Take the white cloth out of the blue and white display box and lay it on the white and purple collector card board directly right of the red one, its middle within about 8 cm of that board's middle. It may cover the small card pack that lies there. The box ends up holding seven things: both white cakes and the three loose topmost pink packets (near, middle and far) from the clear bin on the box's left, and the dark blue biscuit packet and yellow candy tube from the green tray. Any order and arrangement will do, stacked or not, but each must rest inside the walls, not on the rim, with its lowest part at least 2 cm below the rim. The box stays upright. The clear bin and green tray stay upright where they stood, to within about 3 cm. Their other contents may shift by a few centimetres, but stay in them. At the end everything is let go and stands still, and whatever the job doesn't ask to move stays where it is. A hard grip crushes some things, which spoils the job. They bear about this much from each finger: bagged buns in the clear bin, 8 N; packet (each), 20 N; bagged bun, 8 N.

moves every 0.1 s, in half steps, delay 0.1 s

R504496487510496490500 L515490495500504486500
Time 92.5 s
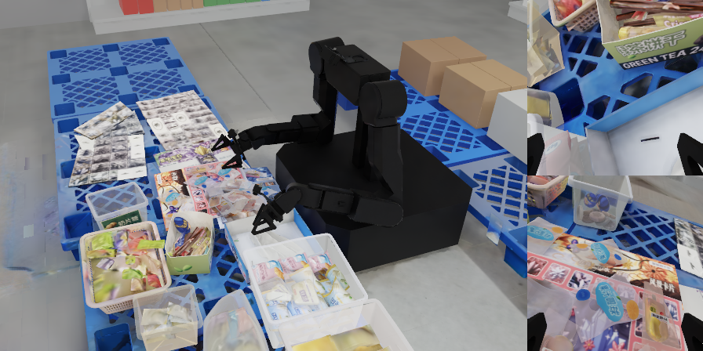C534 R455776688413537467456473586099e558769748 L491775581426562474503542591099e602765587

R508492476519490478500 L525472492500510476500
R503464459524484477500 L532448474499516470500
R499450458528482473500 L532432462498518464500
R501452449527480471500 L531434448493516463500
R504460451530480472500 L530446452495518460500
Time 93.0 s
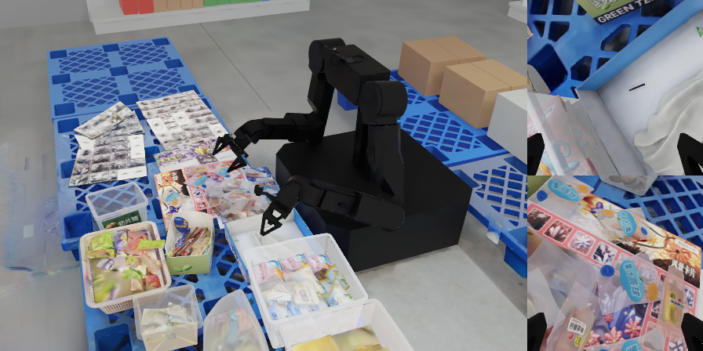C534 R459776682432567472440469574099e546768746 L502773579451586485528532591099e601756574

R507468448531480470500 L537458435499530472481e510368362
R509476448531482466500 L547468410497546482481
R514480430517480469500 L557484384501542482492
R520484417509476472500 L547494386507540483500e525362421
R522496441517466483500e329358534 L539494373507540483500e499372435
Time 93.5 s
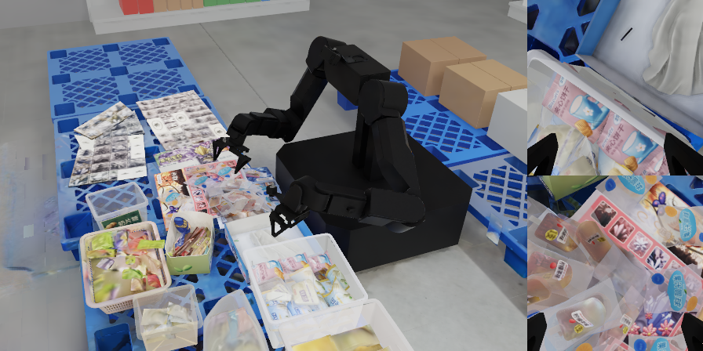C534 R465770664463589475419482556099e518759740 L514764564467594506566519573079e603729549

R522496417500468486500e424440463 L549496361502540477500
R567512372481468471500 L538504371509536480500
R568512368481468475500 L534514391513538481500
R550506382481472475500e474490423 L522534407510518488500
R545504385481472475500e468478424 L534530425508514490500e466424482
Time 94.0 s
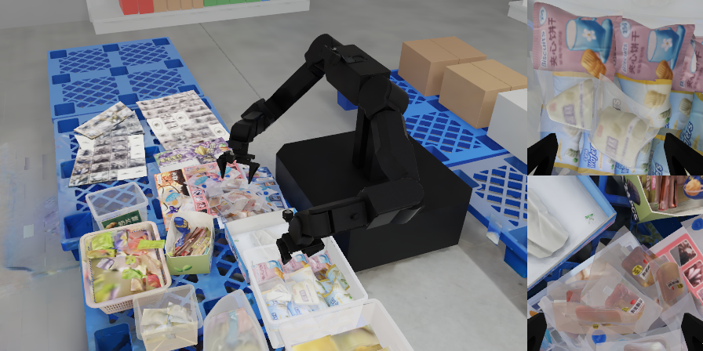C534 R477771640489592461405502531099e497744734 L523768536487597521591504541079e596708539

R539518396486472480460 L525534447503506495500e480454491
R551534396484472476460 L514534485503504495500
R549554410493470483475 L506520491
R540564428503472493495
R530566440504476497500 L492492499
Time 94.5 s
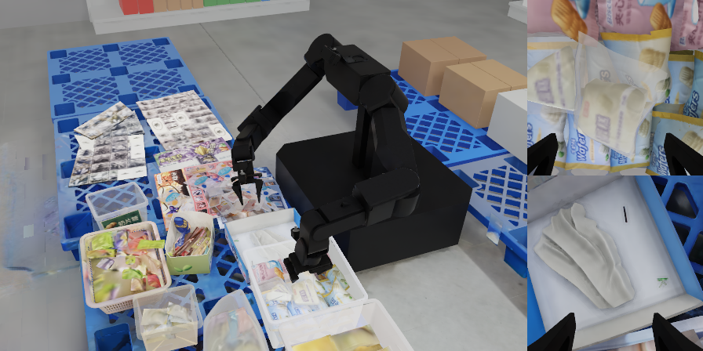C534 R490778615516585451402519501057e494743717 L529776527493597524593498536079e592698536

R531564444502476498500e497484427 L492494499e495476497
R520556462506482499500 L492494501e493474497
R510542476506488501500 L503494493
R500518486 L503496495
R499504494
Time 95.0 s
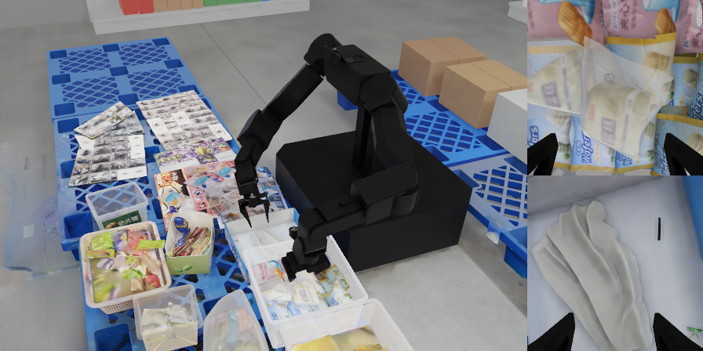C534 R497791605526586455403521485057e494740703 L527775528492597524594499535079e590696536

R497496494
R499494494
R499494494
R499494494
R499494494
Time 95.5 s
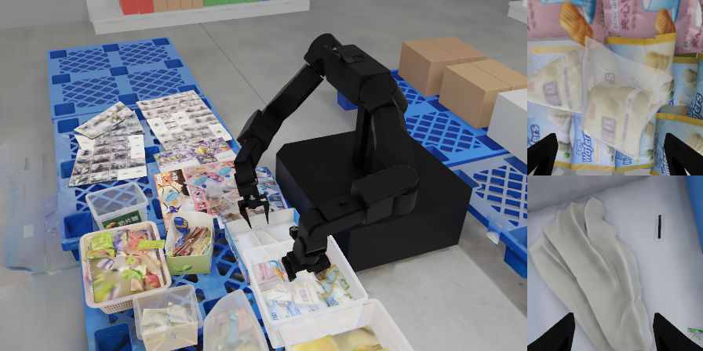C534 R496792605526586456403521485057e494740703 L527775528492597524594499535079e590696536

R499496496
R499498496
hold
hold
hold
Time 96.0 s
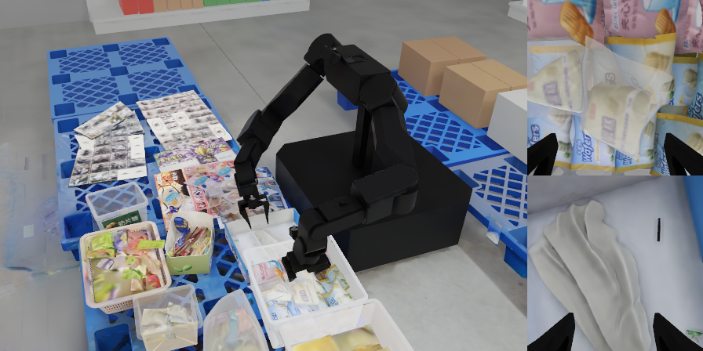C534 R496791604526586456403521485057e494740702 L527775528492597524593499536079e590695536

hold
R503520495 L510510486495514509500
R506544491500496500500 L517522471493530516500
R512568490 L531546480493528507500
R510580490504498499500 L515568495494522503500
R510572496 L504572510500512500500
R505562503508500497500 L508574521503504493500
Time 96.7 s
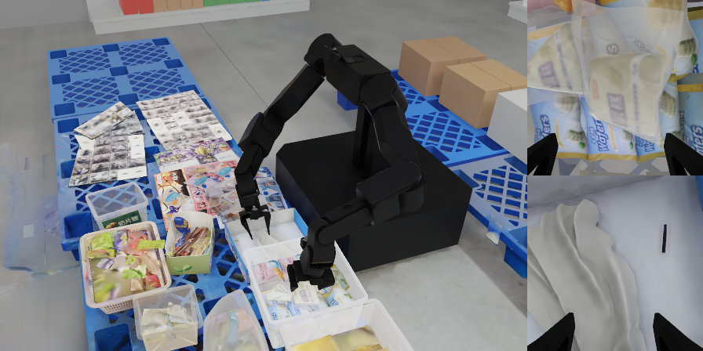C534 R497802600526585454404519481057e496740696 L529782520484597519598512518079e592693536

R503550506 L501560518
R503548506 L498548514
R503530506 L500534512
R503518508 L504522511
R504516510504502499460 L502514510
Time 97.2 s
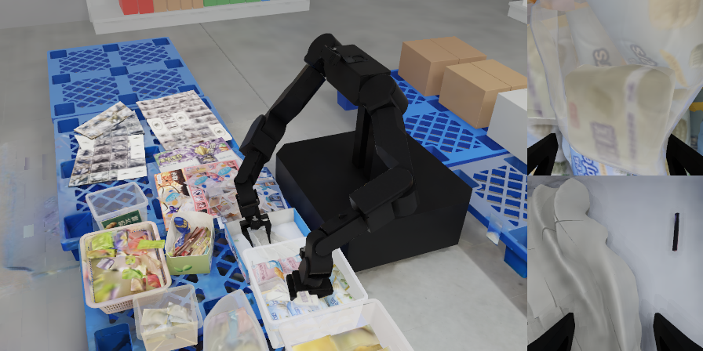C534 R498810599527585455404520480057e498739690 L529791521485597520598511518079e588698537

R504514510502502500460 L502512512
R500514512502502500460 L502512512
R502514512502500500467 L500510510
R504512510502500500467 L497506509
R504512510502500500467 L499504504
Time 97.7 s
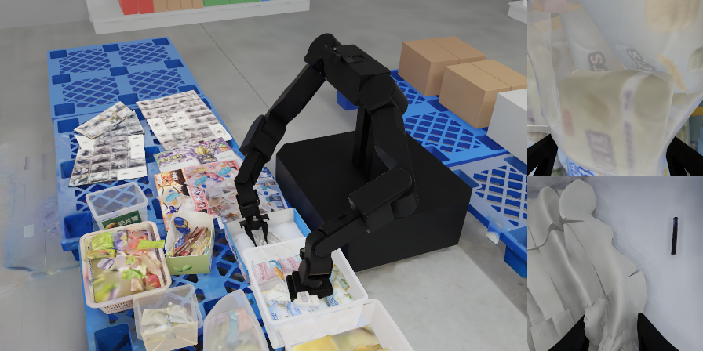C534 R498809598527585455404520480034e498739690 L529793522486597521598510517079e588699537

R504512510 L502502502500500500488
R504510510 L500500502500500500488
R504510510 L500500500500500500494
R504510510 L500498500
R503510508
